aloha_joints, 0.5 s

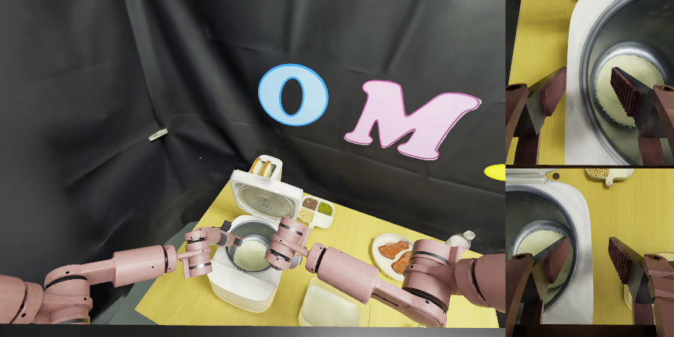R joints -61 112 53 -52 -23 75 84, 435 -114 186, 46 -18 -87, -38 -93 -1, 48. L joints -108 -113 137 -45 25 46 -58, 514 81 145, 46 -18 -87, -38 -93 -1, 50. Torso joints 371. Base. Camera 60 -1 975, 70 0 -71, 1 -100 0
[-1.886, -1.975, 2.391, -0.779, 0.444, 0.800, -1.010, 0.62, -1.069, 1.947, 0.923, -0.911, -0.401, 1.303, 1.471, 0.59, 0.371, 0.000, 0.000, 0.000]

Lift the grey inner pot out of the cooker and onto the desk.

[-1.882, -1.962, 2.385, -0.781, 0.440, 0.788, -1.009, 0.59, -1.040, 1.983, 0.953, -0.765, -0.434, 1.202, 1.494, 0.54, 0.371, 0.000, 0.000, 0.000]
